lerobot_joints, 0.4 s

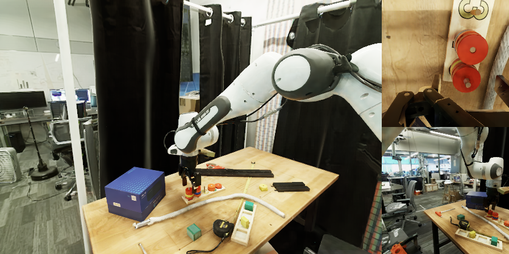R joints -11 41 9 -93 -6 132 -82, 685 -34 59, -1 1 -100, -99 15 2, 67. Camera 136 473 532, 70 -67 -24, -69 -72 -2
{"j1.pos": -10.9, "j2.pos": 40.7, "j3.pos": 8.9, "j4.pos": -93.4, "j5.pos": -5.8, "j6.pos": 132.4, "j7.pos": -82.2, "grip.pos": 82}

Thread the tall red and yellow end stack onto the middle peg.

{"j1.pos": -11.5, "j2.pos": 40.9, "j3.pos": 9.5, "j4.pos": -93.4, "j5.pos": -6.7, "j6.pos": 132.9, "j7.pos": -81.0, "grip.pos": 81}
